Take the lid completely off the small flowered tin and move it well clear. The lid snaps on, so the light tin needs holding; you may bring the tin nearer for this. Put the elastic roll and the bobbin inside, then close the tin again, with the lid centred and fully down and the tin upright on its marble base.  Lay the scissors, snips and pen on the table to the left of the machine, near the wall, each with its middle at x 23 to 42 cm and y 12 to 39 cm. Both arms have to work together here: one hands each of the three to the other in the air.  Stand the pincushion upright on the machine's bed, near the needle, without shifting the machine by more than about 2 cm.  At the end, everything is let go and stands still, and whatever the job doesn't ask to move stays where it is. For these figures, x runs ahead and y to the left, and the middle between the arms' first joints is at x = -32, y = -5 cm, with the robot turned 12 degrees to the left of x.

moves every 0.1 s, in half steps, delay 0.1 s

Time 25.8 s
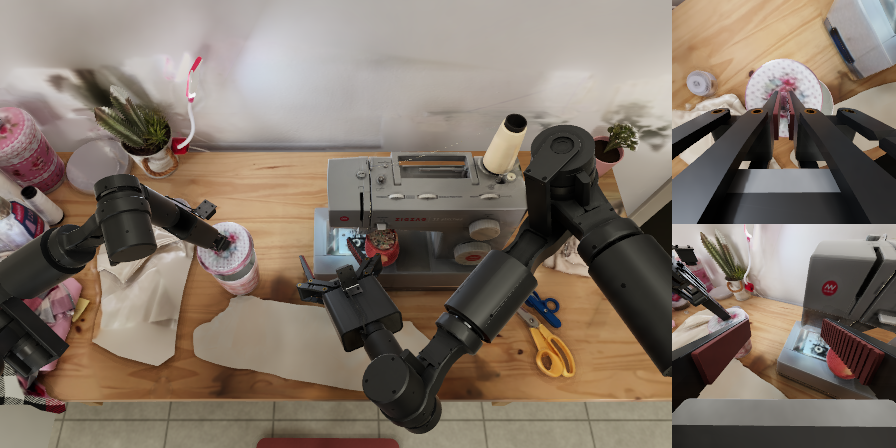C561 R499705351466546582593500538084e577635334 L447727365516595525584500446007e371683314

L500502500
L500504500
L500506500
L500506500
L500506500
L500506500
hold
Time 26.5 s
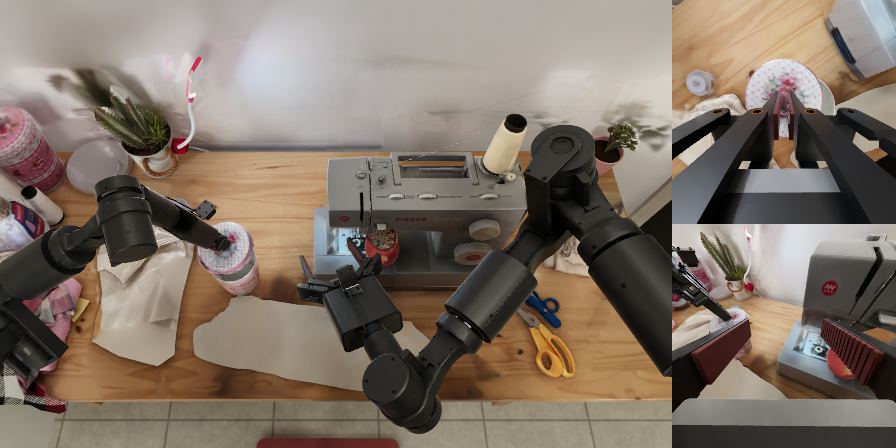C561 R499705351466546582593500538084e577635334 L446728365516595525585500447007e370683313

L500504500
L500504500
L500500500
hold
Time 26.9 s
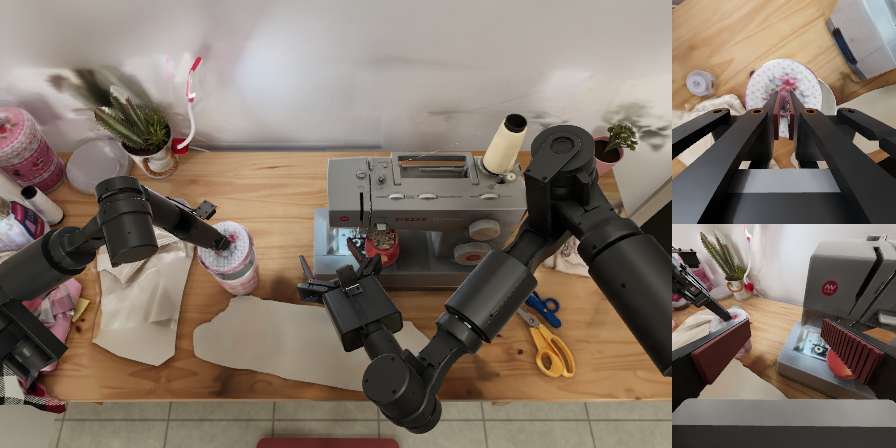C561 R499705351466546582593500538084e577635334 L446728365516595525585500447007e370683313

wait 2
R486510499500498500500e498510498
R450532497500488502500e498528496
R410554494498478504500e503546492
R393570488500472504500e505562488
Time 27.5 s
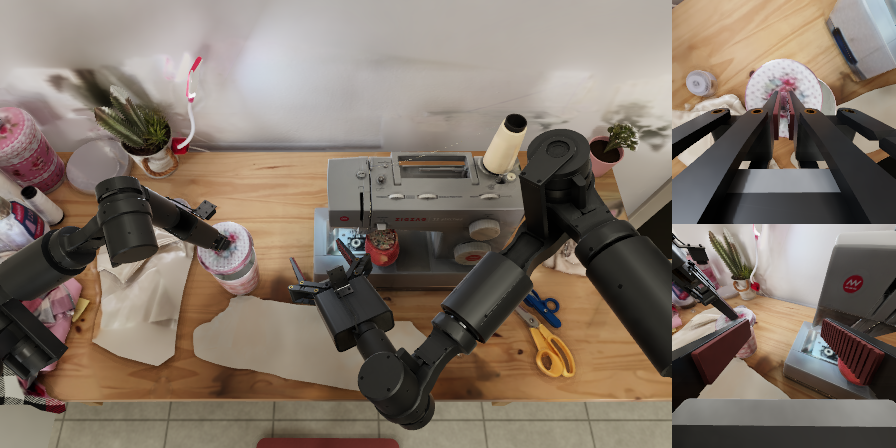C561 R489710351459546579589501546084e578639333 L446728365516595525585500447007e370683313

R393572484502470504500e505566486
R413566482502472502500e507556487
R447544487502482500500e505536490
R480520494502494500500e501518494
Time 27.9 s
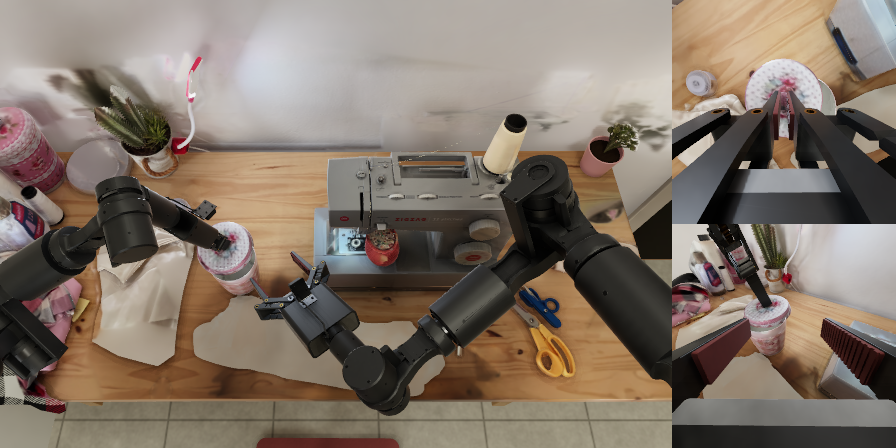C561 R471722348444544570579502561084e579649331 L446728365516595525585500447007e370683313

R496504498
hold
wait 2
R492506503e502504498
R471524513500496504500e501520492
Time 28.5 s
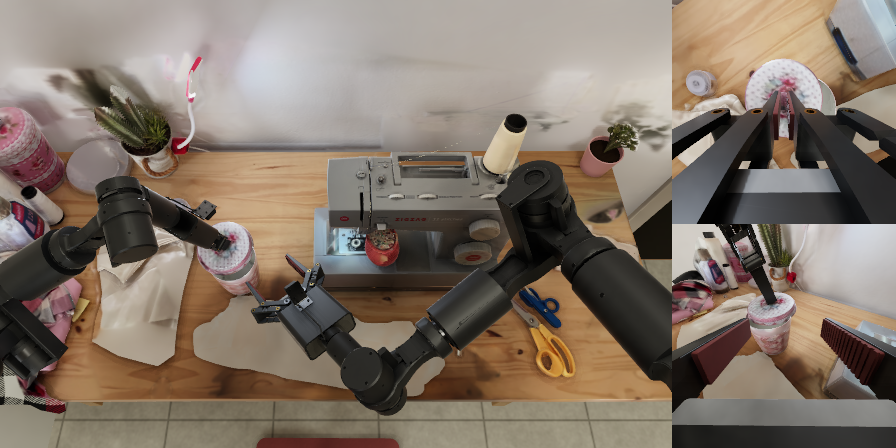C561 R470723348444544570579502562084e579652330 L446728365516595525585500447007e370683313

R447546525501492506500e503542484
R439568534503490506500e502558476
R445586535504490504500e503566468
R455600530504488500500e503568464
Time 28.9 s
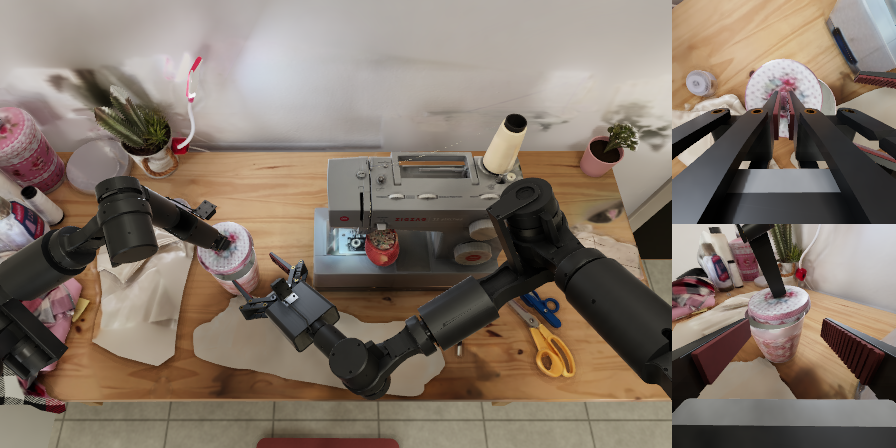C561 R458736354437540567574503568084e579661326 L446728365516595525585500447007e370683313

R472600522502488496500e505560466
R487590515503488494500e507548470
R495560508503492494500e504530480
R500526502e501512492
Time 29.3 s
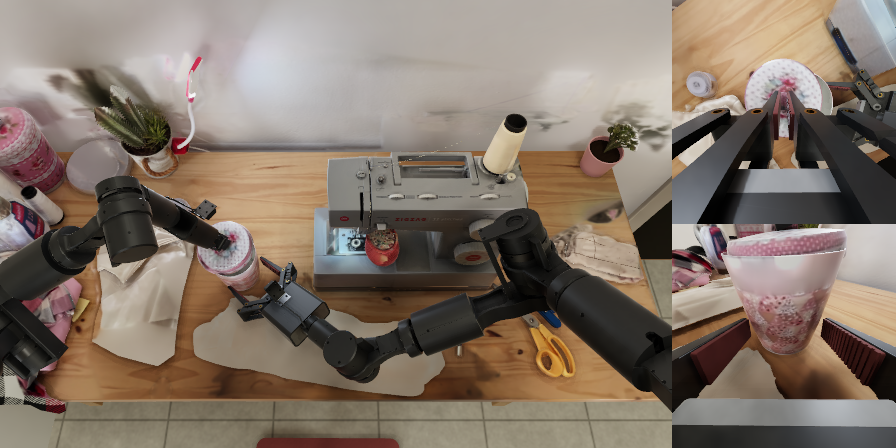C561 R455753358433540563568499573084e580670321 L446728365516595525584500446007e370683313

R500506500
hold
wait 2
L500488504
L501474510
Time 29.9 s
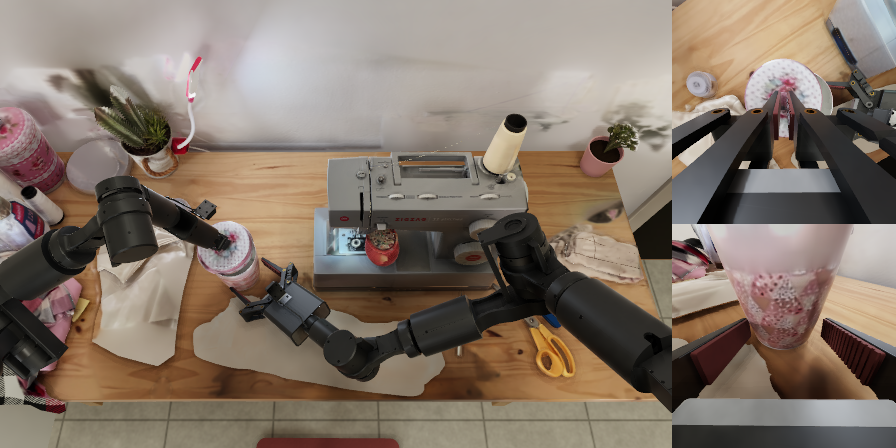C561 R455754358433540562568499573084e580671320 L446728365516596525584500446007e371682315

L505454535
L507438557
L508438569
L509442577
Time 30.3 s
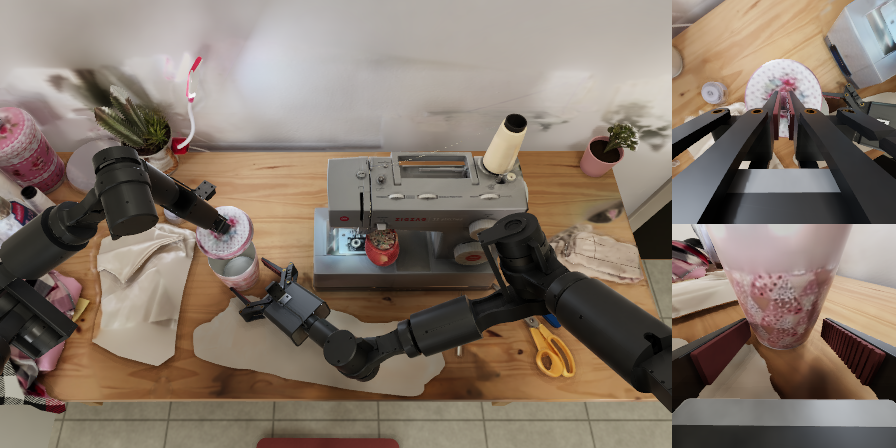C561 R455754358433540562568499573084e580671320 L447718374516596524584500446007e375677321

L507458559
L505474535
L503488516
L501496506
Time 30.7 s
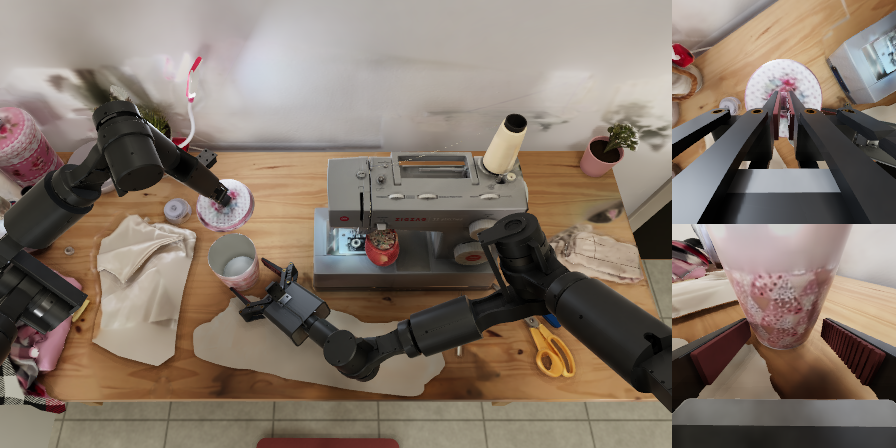C561 R455754358433540562568499573084e580671320 L448712383516596525585500447007e378671326

hold
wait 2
L506508505e500500500
L516534520498502500494e504500500
L529564539494504497494e510498501
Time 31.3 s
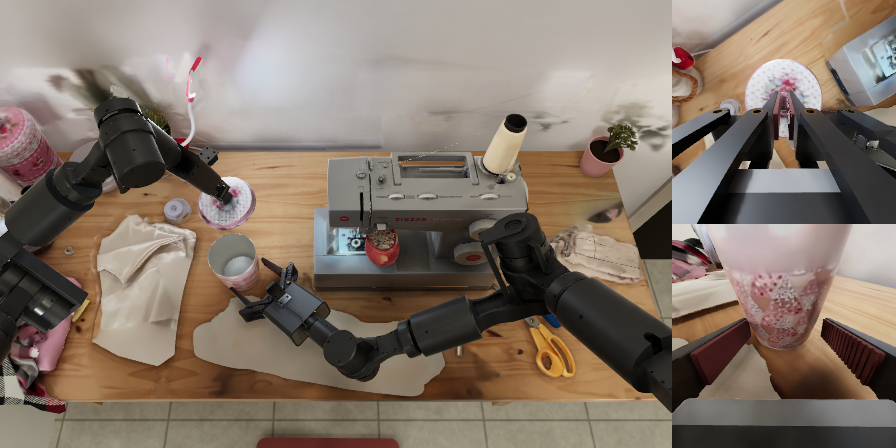C561 R455754358433540562568499573084e580671320 L449715385516596524584499446007e379671326

L531592553494502497494e514498503
L524610566e516498503
L509618575e518498504
L491616577e518496504
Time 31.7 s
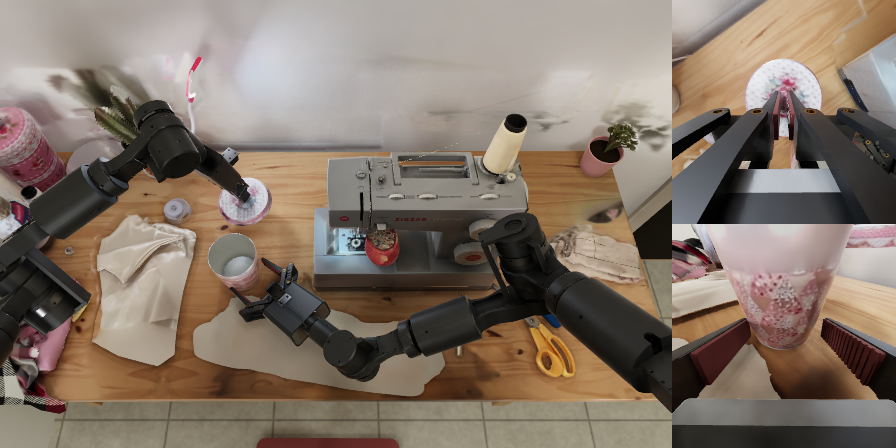C561 R455754358433540562568499573084e580671320 L454736399518596522583497445007e381670327

L479602572504496502494e516498503
L476576560506494503494e512500501
L481548536e508500501
L489518513e504500500
